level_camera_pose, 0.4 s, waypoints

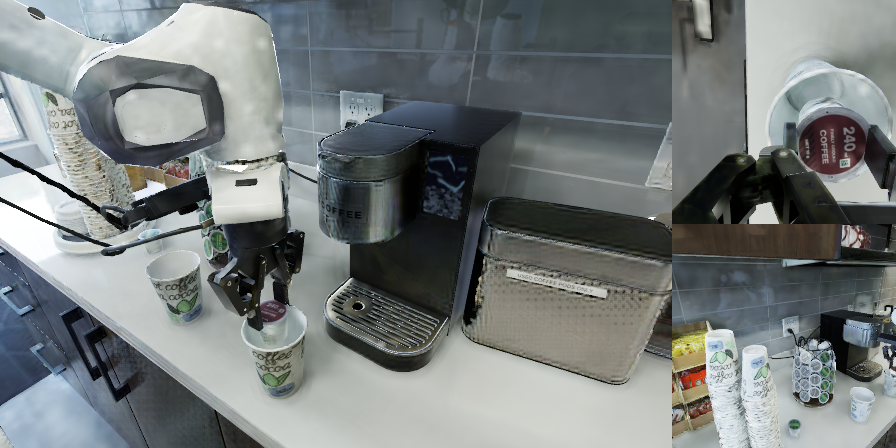R -96 333 376, 1 100 -2, 56 1 83, 46. Camera 474, -1 48 88, 100 2 0
R476583344501600498556501583046

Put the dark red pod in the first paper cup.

R477588344500600500556500583006
